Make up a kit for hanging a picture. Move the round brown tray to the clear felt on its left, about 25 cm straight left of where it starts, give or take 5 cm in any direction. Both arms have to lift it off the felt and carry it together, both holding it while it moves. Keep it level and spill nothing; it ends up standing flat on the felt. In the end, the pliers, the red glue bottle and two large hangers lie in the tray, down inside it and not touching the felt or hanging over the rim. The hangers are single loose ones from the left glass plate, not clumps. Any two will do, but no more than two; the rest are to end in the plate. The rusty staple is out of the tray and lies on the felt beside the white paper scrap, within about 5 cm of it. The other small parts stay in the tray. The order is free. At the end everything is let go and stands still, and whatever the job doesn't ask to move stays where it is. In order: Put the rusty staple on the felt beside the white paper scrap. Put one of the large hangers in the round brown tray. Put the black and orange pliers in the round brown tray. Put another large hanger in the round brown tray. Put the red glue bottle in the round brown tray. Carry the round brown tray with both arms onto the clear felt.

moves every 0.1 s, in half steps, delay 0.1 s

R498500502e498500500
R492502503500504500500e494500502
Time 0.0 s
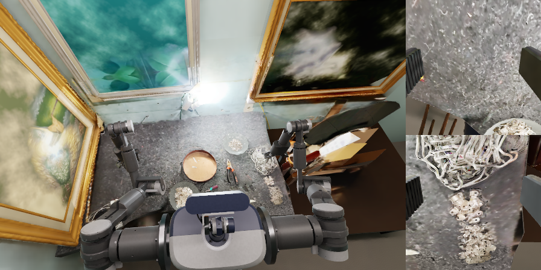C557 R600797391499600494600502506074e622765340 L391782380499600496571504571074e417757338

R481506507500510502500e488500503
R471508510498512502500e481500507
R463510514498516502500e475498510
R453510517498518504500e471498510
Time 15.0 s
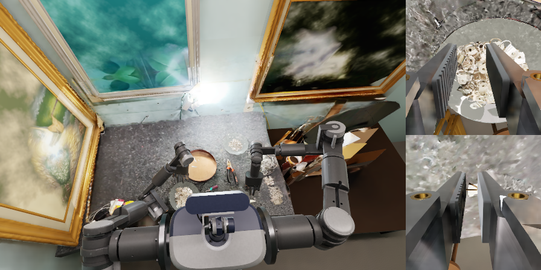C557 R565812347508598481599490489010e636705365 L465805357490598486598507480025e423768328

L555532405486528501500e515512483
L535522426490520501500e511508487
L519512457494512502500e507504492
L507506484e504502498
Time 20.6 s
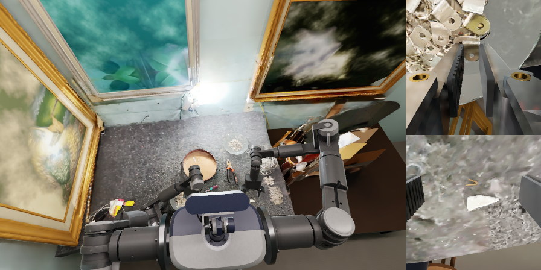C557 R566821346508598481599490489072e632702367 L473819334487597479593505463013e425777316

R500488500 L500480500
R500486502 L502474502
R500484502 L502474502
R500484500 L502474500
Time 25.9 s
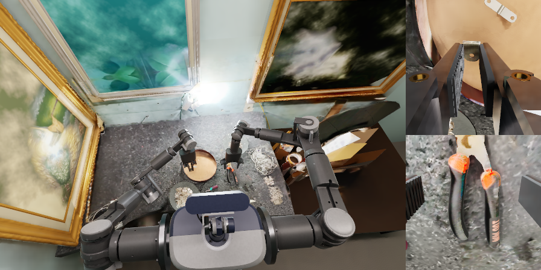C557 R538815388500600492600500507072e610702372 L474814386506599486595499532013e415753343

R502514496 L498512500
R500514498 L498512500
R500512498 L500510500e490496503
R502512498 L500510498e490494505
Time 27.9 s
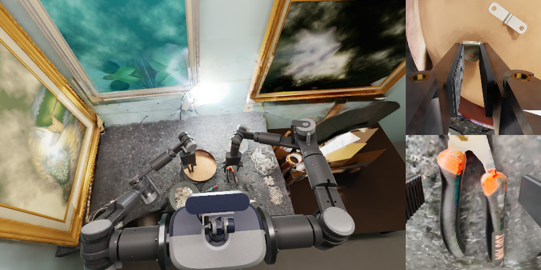C557 R539823387500600491600500507072e609706371 L474820387506599487595499532013e413753343

R500504500 L500504500
hold
hold
hold
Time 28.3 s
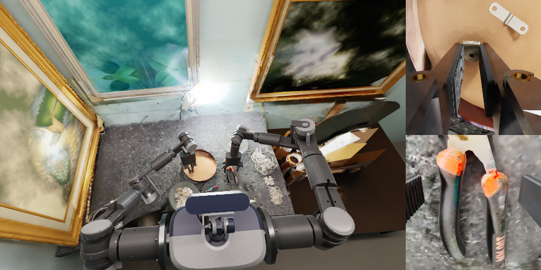C557 R539823387500600491600500507072e609707371 L474820387505599487595499532013e413754343

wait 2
R502502500500500500495 L500500500500500500515
R500500500500500500495 L500500500500500500515
R500500500500500500495 L500500500500500500510
R500500500500500500492
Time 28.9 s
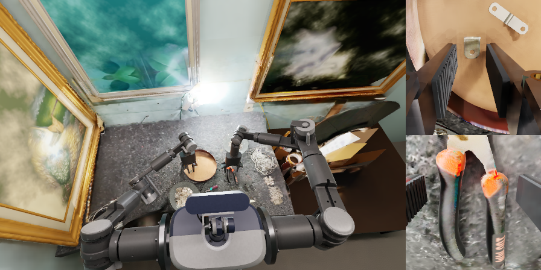C557 R539823387500600491600500507068e609707371 L474820387505599487595499532026e413754343

R500500500500500500492
R500500500500500500492
R500500500500500500492
R500500500500500500492
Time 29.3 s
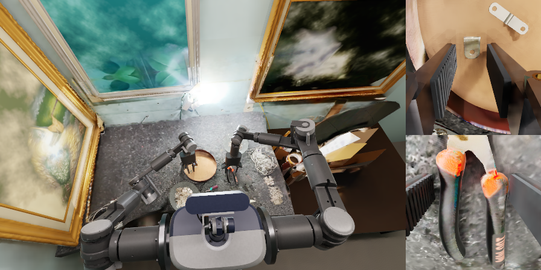C557 R539823387500600491600500507057e609707371 L474820387505599487595499532026e413754343

R500500500500500500492
R500500500500500500492
R500500500500500500495
R500500500500500500495
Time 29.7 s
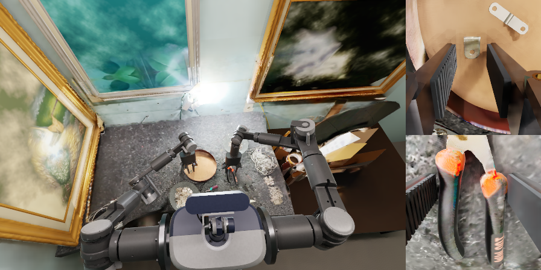C557 R539823387500600491600500507055e609706371 L474820387505599487595499532026e413753343

R500492500500500500506 L500490500
R500484500 L500478500
R500480500 L500472502
R500480500 L500470502
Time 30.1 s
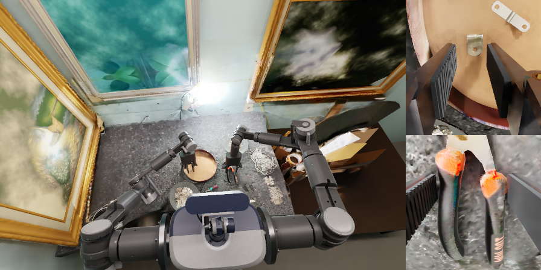C557 R539822386501600491600500507055e610705371 L473818386505599486595500532026e413753343

R500478502 L500472502
R500478502 L502472502
R500480502 L502472502
R498480502 L502472502
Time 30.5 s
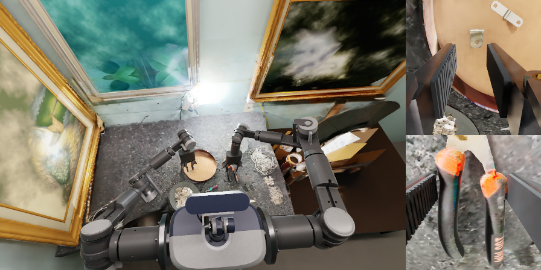C557 R539817386501600491600500507055e610703372 L473812386505599486595500532026e413751345

R498478502 L500472502
R500478502 L500470502
R500488502 L502482502
L502496502e494490506
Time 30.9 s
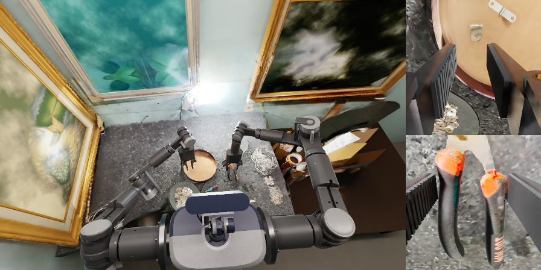C557 R539814387501600491600500507055e611701372 L473807387505599487595500532026e413749346

Le492492505
hold
hold
hold
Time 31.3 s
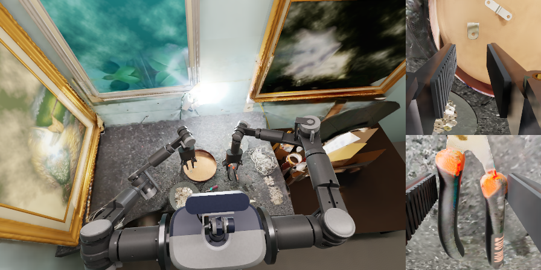C557 R539814387501600491600500507055e611701372 L473807387505599487595499532026e413750345

hold
L501504486500496502500e505512492
L503512452500488506500e516544467
L506522412499478508500e530580438
L505522390500470506500e538598412
L500516386500464504500e541594403
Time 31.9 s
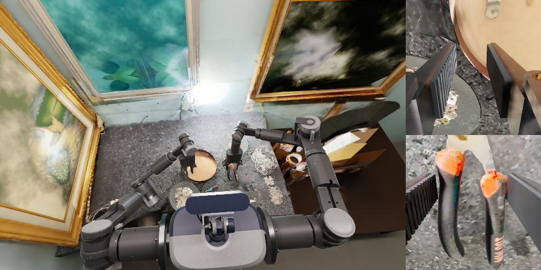C557 R539814387501600491600500507055e611701372 L472809372500599488588505548026e417760336

L495510397498464502500e534576410
L497508430496476500500e522548437
L502504470498492498500e510518473
L503502492
